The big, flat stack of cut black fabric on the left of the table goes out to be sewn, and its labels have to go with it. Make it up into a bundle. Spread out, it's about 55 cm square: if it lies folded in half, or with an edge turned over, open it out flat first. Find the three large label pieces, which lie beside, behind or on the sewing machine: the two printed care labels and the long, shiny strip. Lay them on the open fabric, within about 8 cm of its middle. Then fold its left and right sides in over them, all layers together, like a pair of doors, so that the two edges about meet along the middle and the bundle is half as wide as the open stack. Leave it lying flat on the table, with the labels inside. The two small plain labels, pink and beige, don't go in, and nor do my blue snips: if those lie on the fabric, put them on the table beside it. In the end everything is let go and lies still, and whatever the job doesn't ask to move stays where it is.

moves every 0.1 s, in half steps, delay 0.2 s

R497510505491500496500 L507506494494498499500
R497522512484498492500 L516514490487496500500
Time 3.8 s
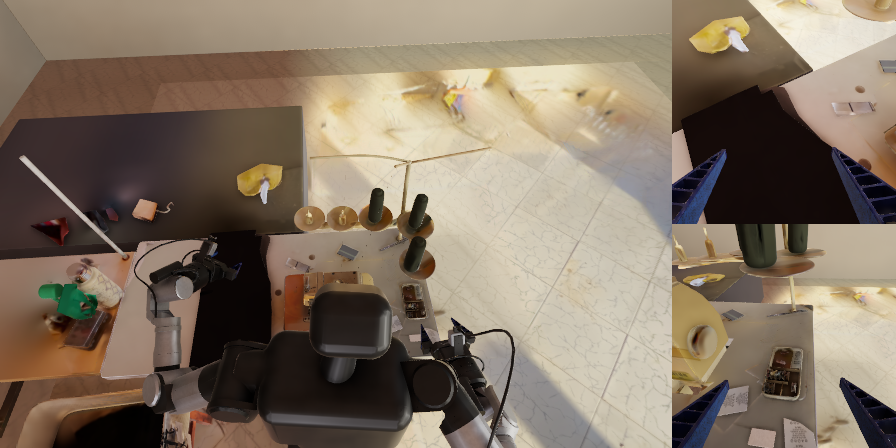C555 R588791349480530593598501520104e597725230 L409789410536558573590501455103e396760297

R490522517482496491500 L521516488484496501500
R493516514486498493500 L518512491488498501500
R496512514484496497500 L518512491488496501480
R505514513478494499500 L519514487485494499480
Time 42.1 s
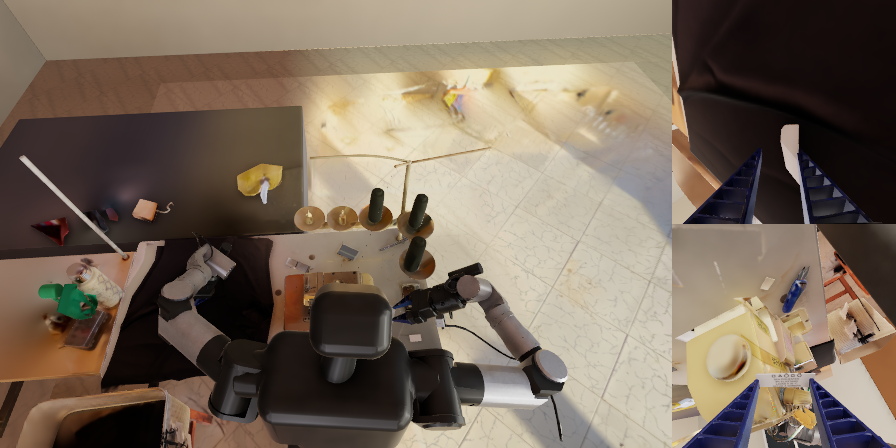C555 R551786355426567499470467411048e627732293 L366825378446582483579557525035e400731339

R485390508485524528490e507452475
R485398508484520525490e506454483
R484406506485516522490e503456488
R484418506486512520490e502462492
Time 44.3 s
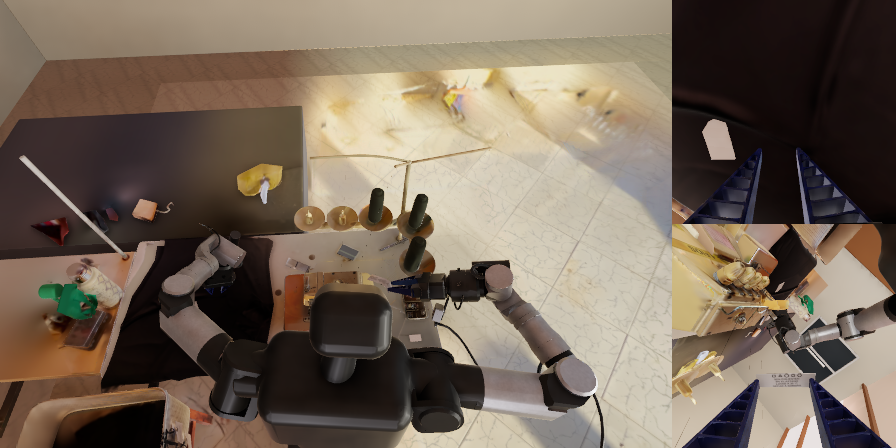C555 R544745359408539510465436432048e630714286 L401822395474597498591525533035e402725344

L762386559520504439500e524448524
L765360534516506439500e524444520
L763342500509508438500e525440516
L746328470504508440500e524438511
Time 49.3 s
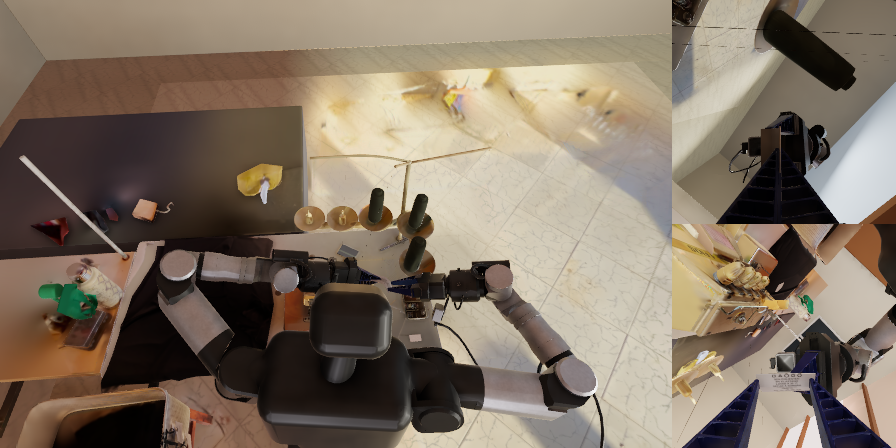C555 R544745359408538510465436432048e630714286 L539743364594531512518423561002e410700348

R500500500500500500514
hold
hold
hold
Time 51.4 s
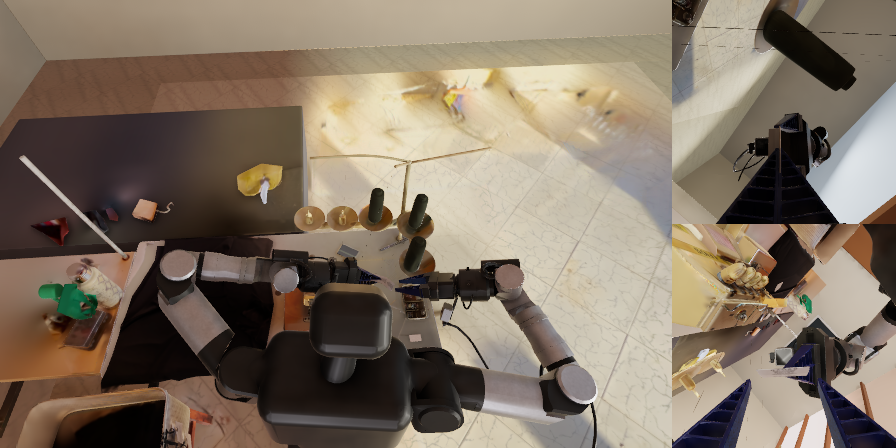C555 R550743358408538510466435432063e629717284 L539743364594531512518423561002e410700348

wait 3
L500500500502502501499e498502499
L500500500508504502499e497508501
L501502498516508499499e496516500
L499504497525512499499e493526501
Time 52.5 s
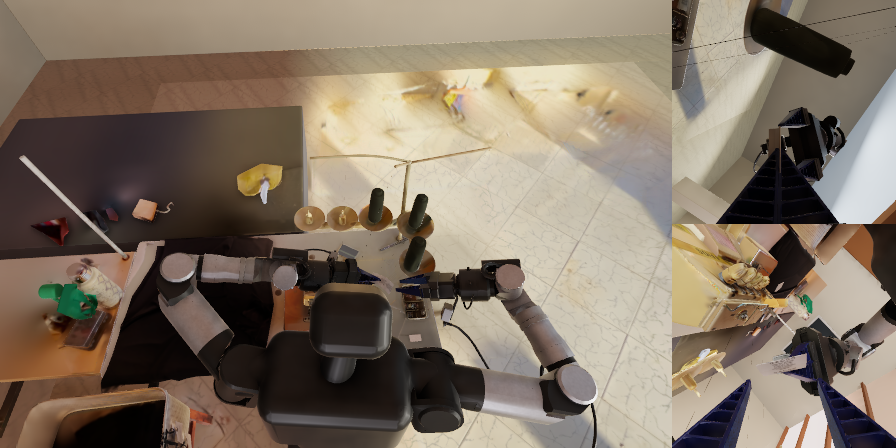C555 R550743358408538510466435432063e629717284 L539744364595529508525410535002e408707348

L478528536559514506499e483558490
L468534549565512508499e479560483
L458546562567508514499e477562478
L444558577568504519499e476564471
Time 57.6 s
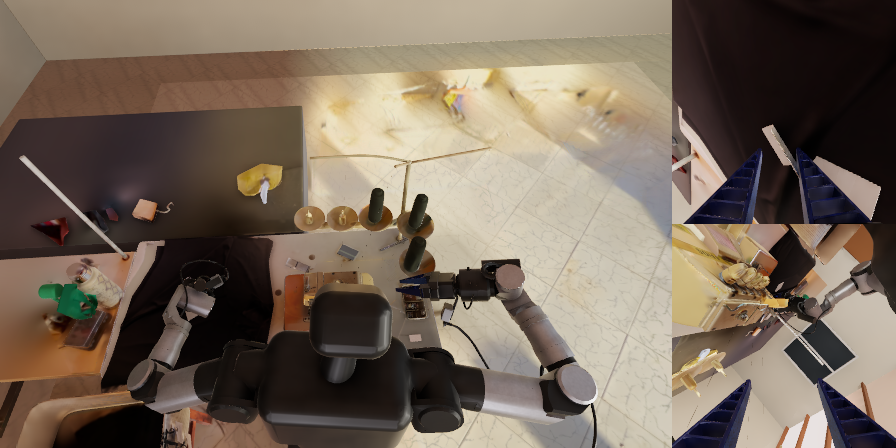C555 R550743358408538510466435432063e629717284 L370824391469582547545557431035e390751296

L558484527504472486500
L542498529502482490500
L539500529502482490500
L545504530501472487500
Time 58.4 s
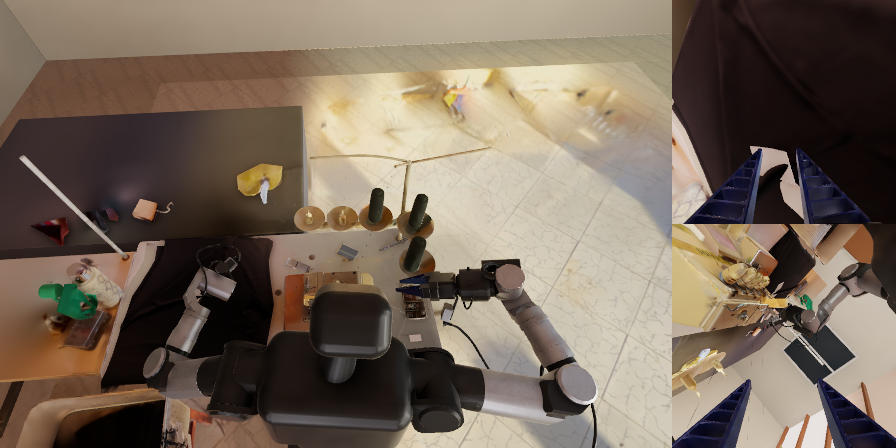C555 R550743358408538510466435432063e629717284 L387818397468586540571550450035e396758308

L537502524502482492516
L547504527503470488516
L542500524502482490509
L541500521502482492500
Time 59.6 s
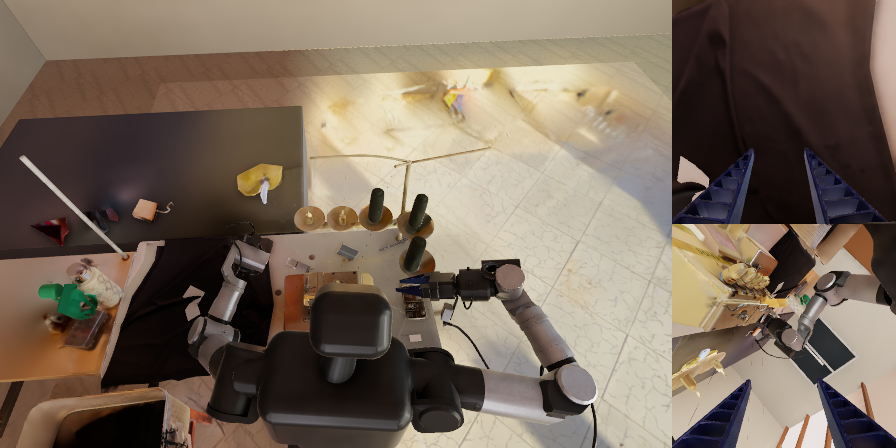C555 R550743358408538510466435432063e629717284 L414819411470590530594533496050e418765332

L540502514502482492500
L553502518502470490500
L545500517503480493500
L542500515503480493500
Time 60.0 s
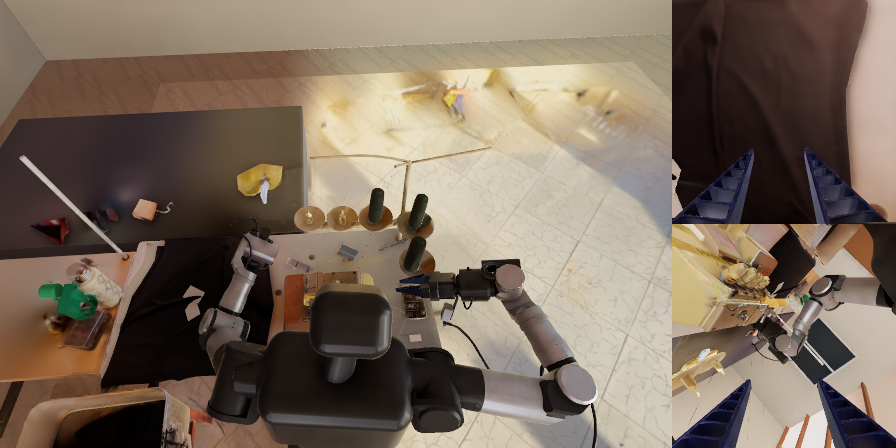C555 R550743358408538510466435432063e629717284 L426819415471592527596526514050e425764338

L551506518503470488500e537486529
L546502515502482490500e524486524
L538502513503482495500
L553508514504470491500
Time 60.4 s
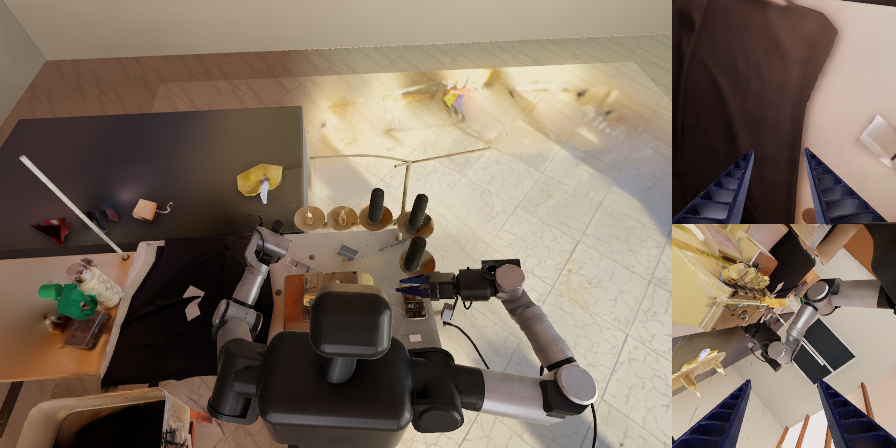C555 R550743358408538510466435432063e629717284 L435819419473593526594519529050e434763344

L545504512502482492500
L540508510502480492500
L553512514505470489500
L546510511503482493500
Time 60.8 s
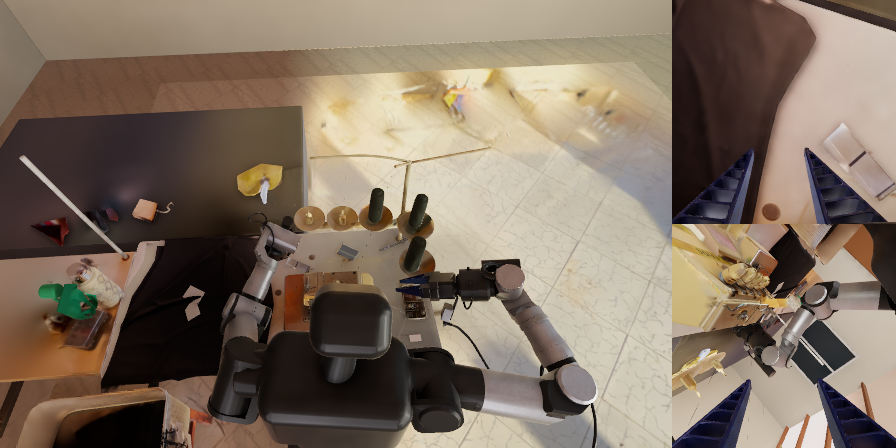C555 R550743358408538510466435432063e629717284 L443820421474594523588514546050e441761347

L534512507503482495500
L536518508503476493500
L545518508502480490500e523484513
L531518506503482495500e510486511
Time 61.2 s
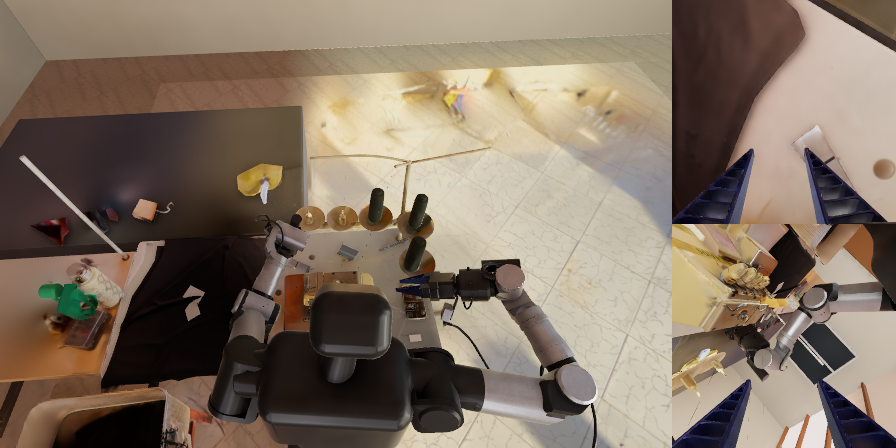C555 R550743358408538510466435432063e629717284 L454823423476594522580507559050e447759349

L521516503502488496500
L517516501502490496500
L515512501502492496500
L513510501501494498500
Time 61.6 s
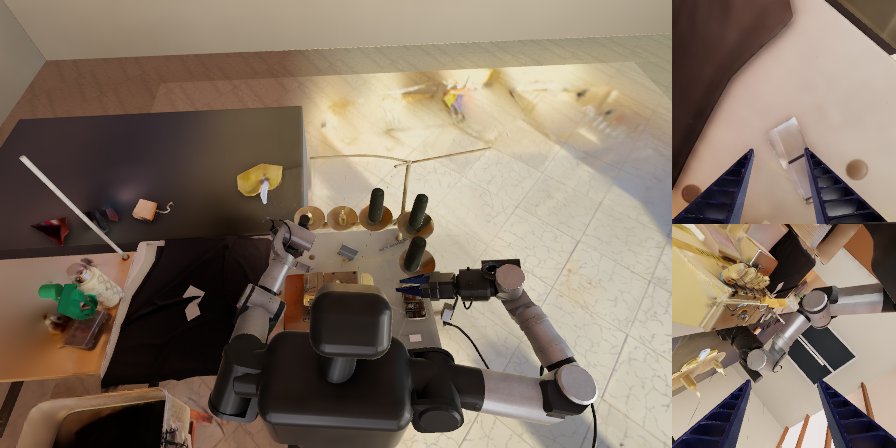C555 R550743358408538510466435432063e629717284 L459826424477595522574502568050e451757351

L510508502501494498500
L508508502501494498500
L508508502501494498500e498490508
L511508501501492498500e498488508
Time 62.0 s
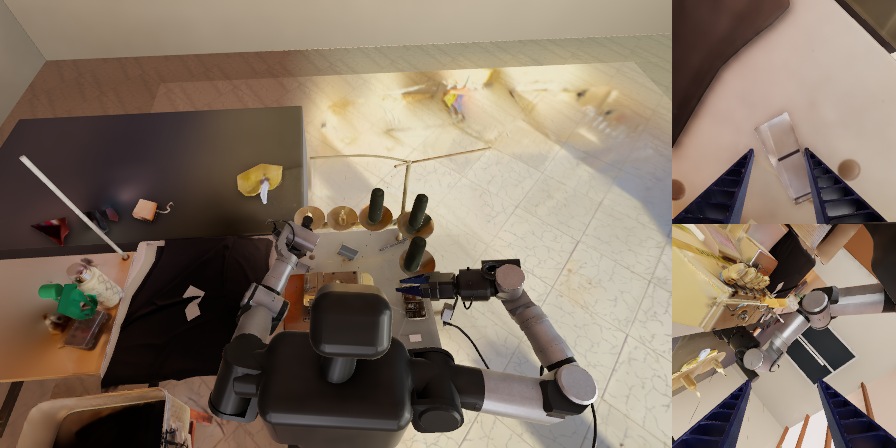C555 R550743358408538510466435432063e629717284 L462828425477595522571501571050e453756352

L499504502
hold
hold
hold
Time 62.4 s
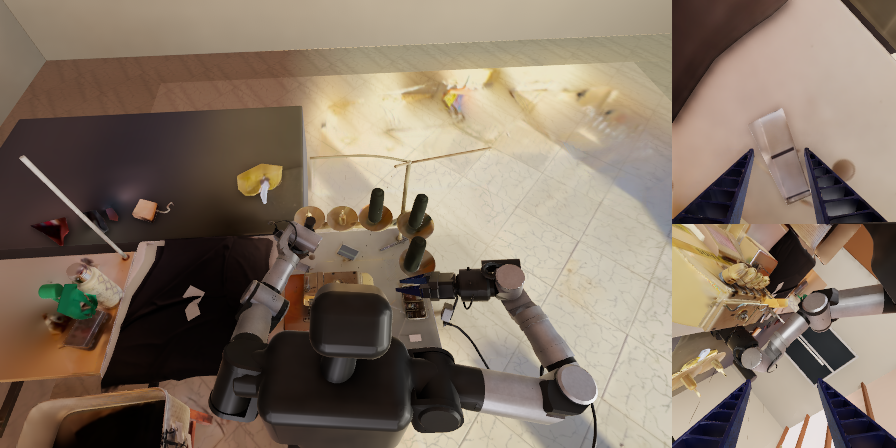C555 R550743358408538510466435432063e629717284 L463829425477595521568500573050e453755352

hold
L500506500498502499500
L501512498
L499514497
L502514496
L500514496
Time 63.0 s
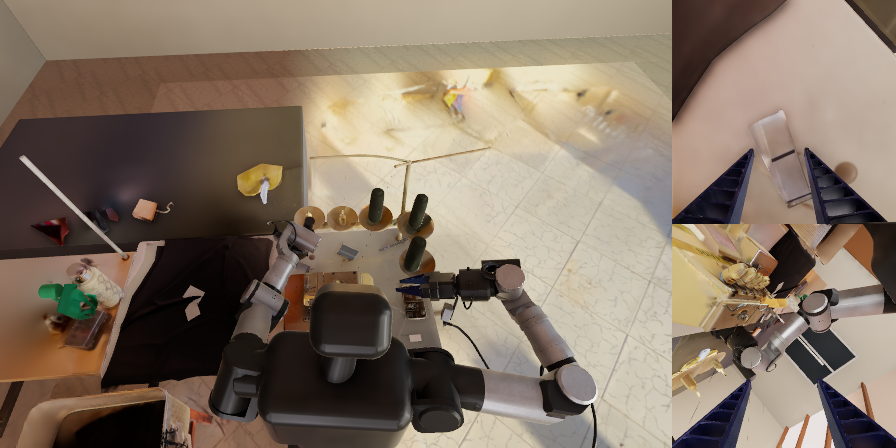C555 R550743358408538510466435432063e629717284 L463830425478595521569500572050e453755353

L501512498500500500460
L498508499500500500460
L499506497500500500463e490498502
L500504496500500500482e490498502
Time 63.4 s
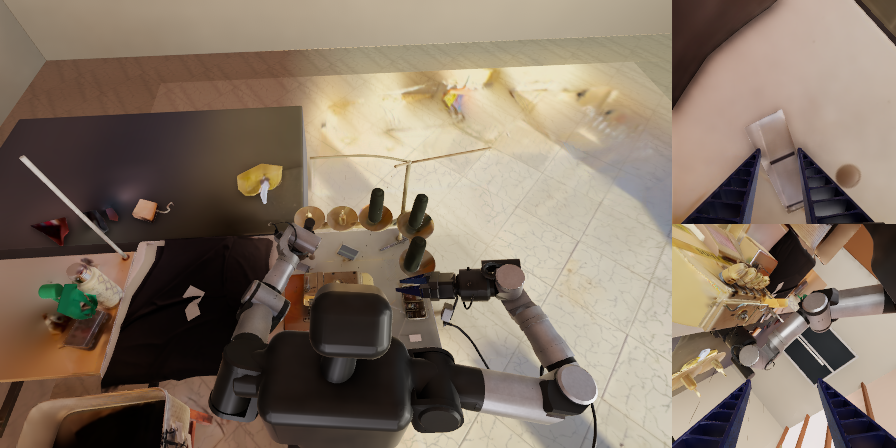C555 R550743358408538510466435432063e629717284 L463832425478595521569500572018e453755353

L498506495
L500504496
L498504495
L497504496
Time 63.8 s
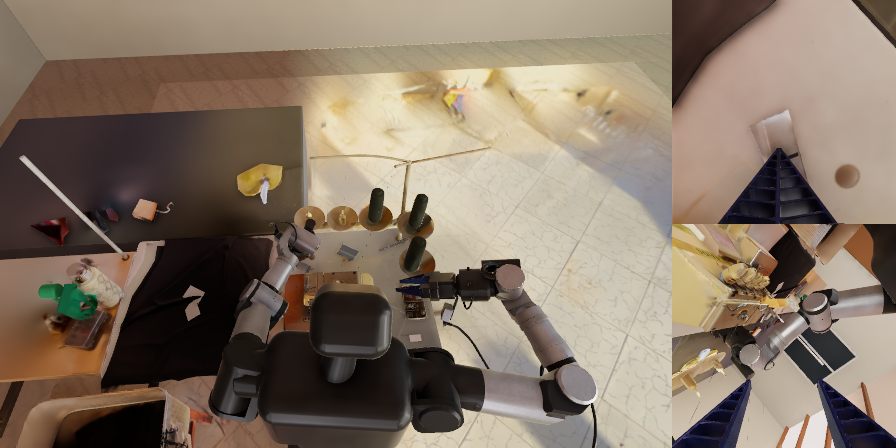C555 R550743358408538510466435432063e629717284 L463832425478595522569499572000e452755353

L497504496
L499504497
L499504497
L499504497
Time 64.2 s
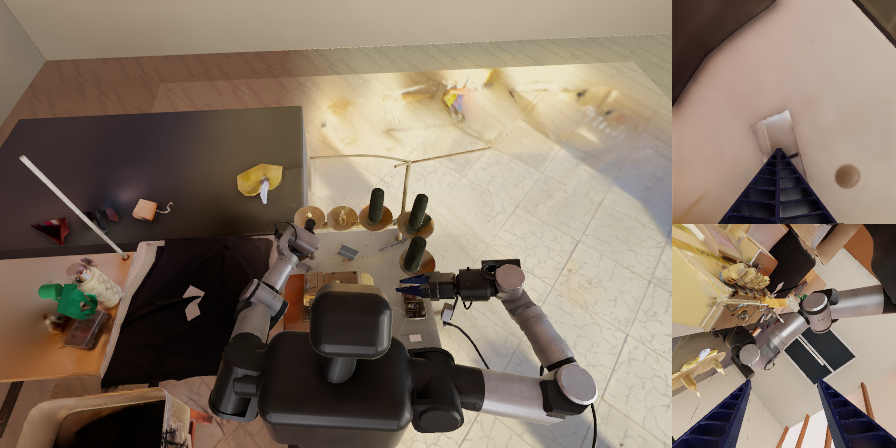C555 R550743358408538510466435432063e629717284 L463832425478595522569499572000e452755353

L499504497
L499504497
L499504497
L499502497
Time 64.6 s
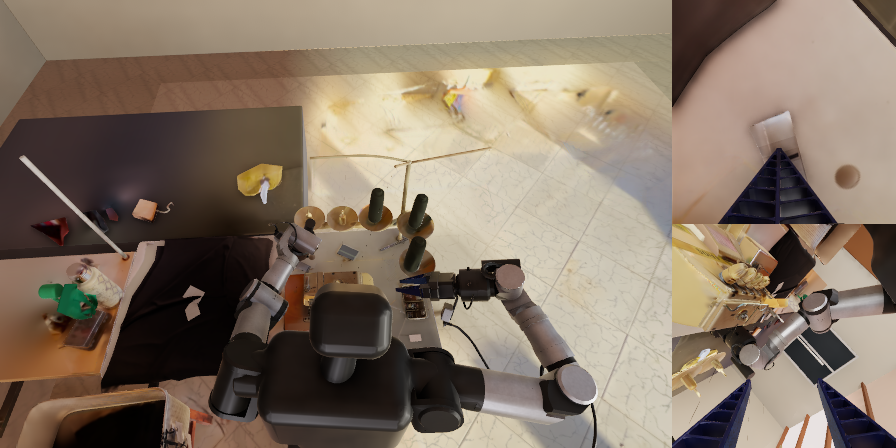C555 R550743358408538510466435432063e629717284 L463832425478595522569499572000e452755353

L499502497
L499504497
L499504497
L499502497
L499502497
L499504497
L499504497
L499504497
L499504497
L499504497
L499502497
L499502497
L499504497
L499504497
L499504497
L499502497
L499502497
L499504497
L499504497
L499502497
L499502497
L499504497
L499504497
L499504497
L499504497
L499496497498500499540
L499490497498500499540
L499492497500500500540
L503492504502502501522
L502494505502500501509
L502494505
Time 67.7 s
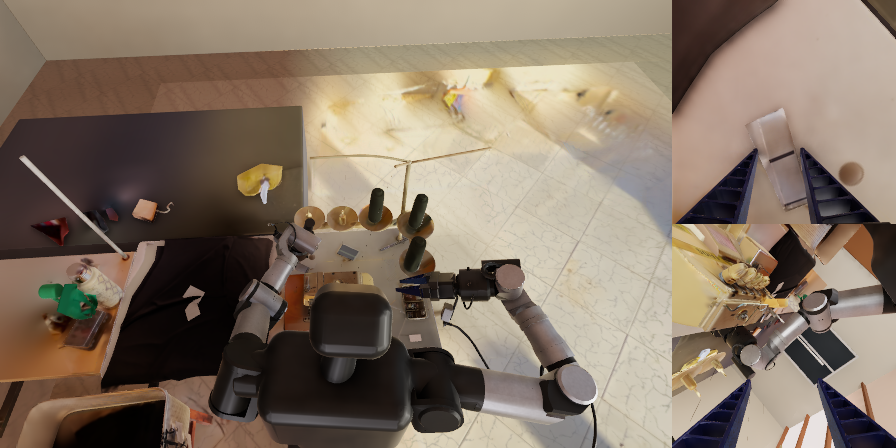C555 R550743358408538510466435432063e629717284 L463831424478595520569500572049e452755353

L502494505
L502494505
L502494505
L501496503
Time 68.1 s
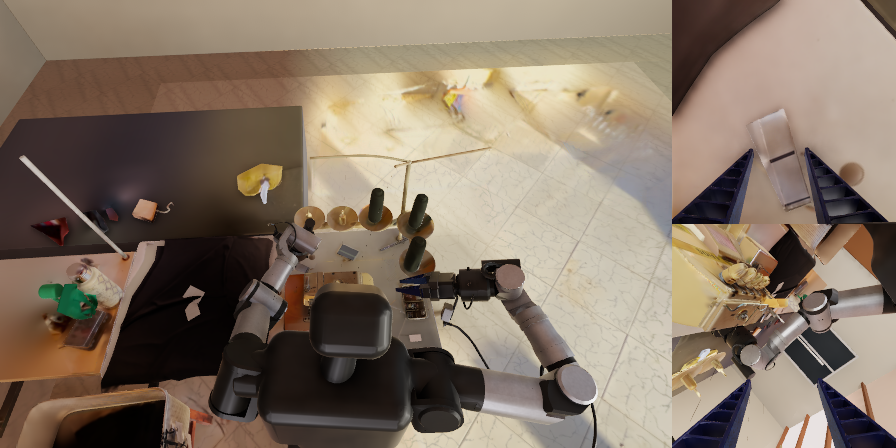C555 R550743358408538510466435432063e629717284 L463831424478595521569500572051e452755353

hold
hold
hold
hold
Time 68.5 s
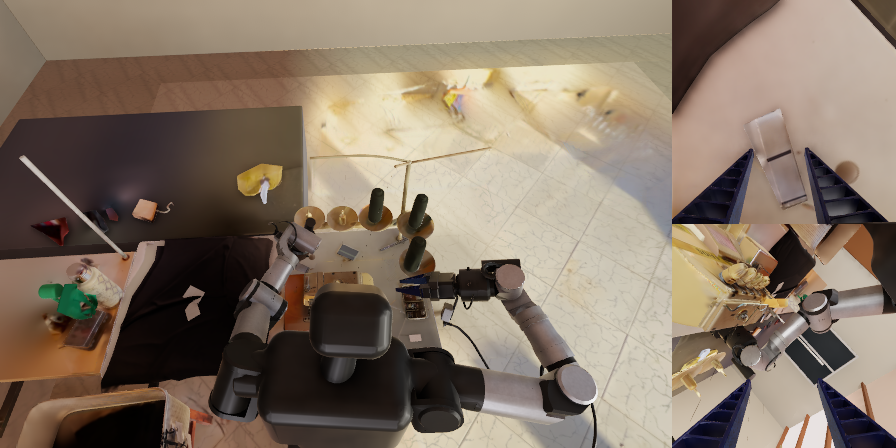C555 R550743358408538510466435432063e629717284 L463831425478595521569500572051e452755353

L499506497
L497510496
L499512497
L501510498
L501506498
L501504498
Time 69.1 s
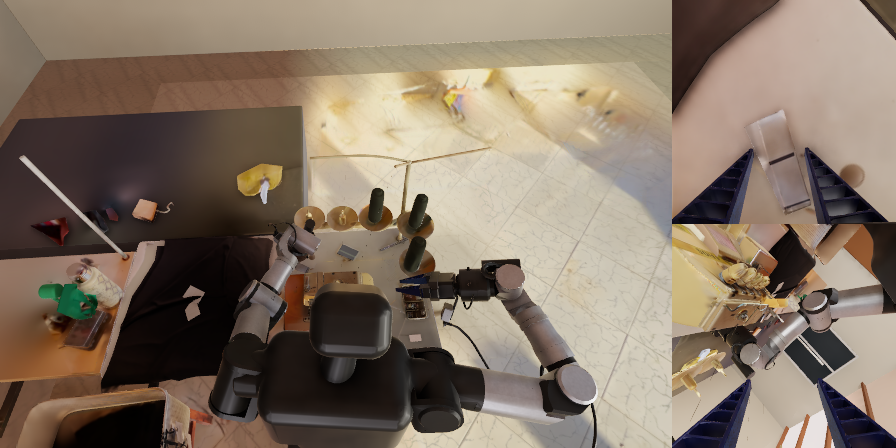C555 R550743358408538510466435432063e629717284 L463832424478595521569500573051e452755352

L501504498498500499460
L501504498498500499460
L501504498498502499461
L504500497501502498476
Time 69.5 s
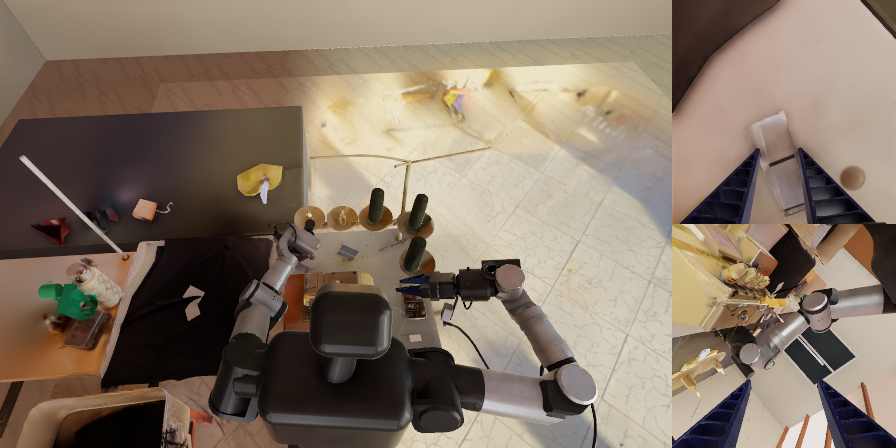C555 R550743358408538510466435432063e629717284 L462832424478595521569500573024e452755352

L504500497501500498476
L503500499500500500476e496496503
hold
hold
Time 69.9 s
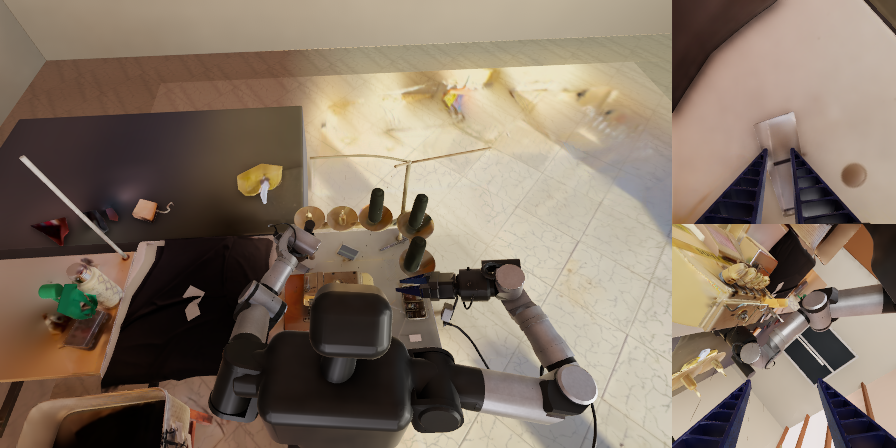C555 R550743358408538510466435432063e629717284 L463832424478595521569500572024e451756352

hold
hold
L487472499499504497490
L474444499499508497490
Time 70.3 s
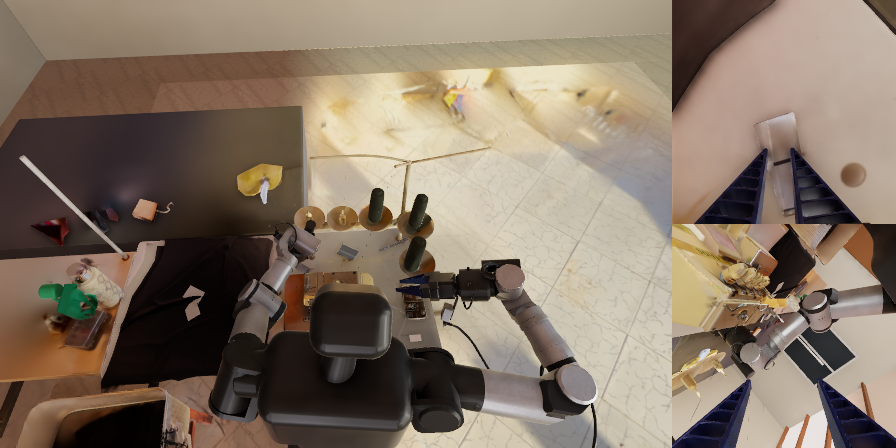C555 R550743358408538510466435432063e629717284 L463832424478595521569500572024e449755352

L444430502503520499490
L426432498502530496490
L418448492501526498490
L433460493501522498490
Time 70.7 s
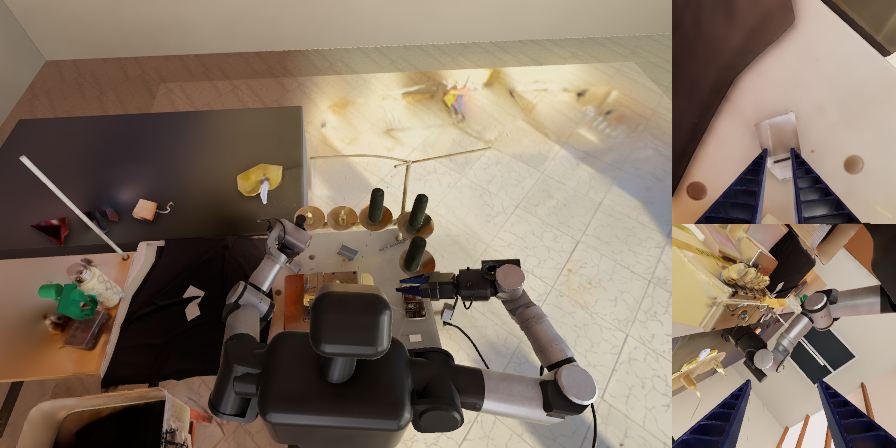C555 R550743358408538510466435432063e629717284 L452820423482596523578499562024e438755351

L442470488501522498490
L460480492501512498490
L458488485501514498490e447486482
L448488480501520498490e431482472
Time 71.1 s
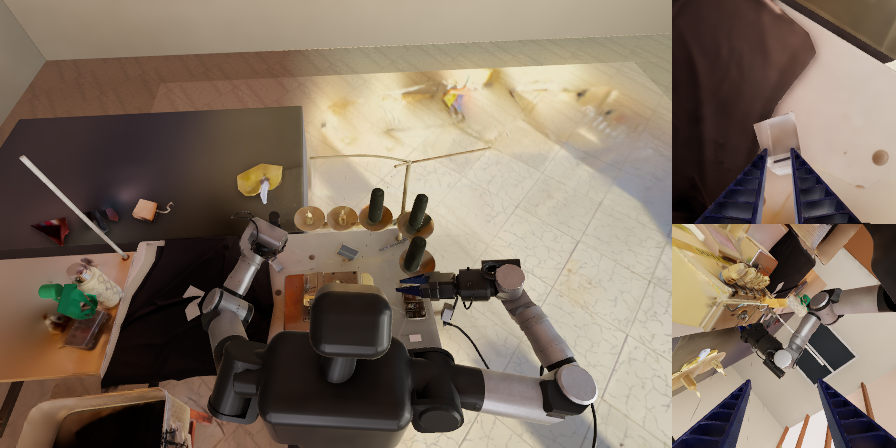C555 R550743358408538510466435432063e629717284 L439814422486596526586498551024e423754346

L425486476499522502490
L462494482498514499490
L458494482500512500490
L451496473501520498490
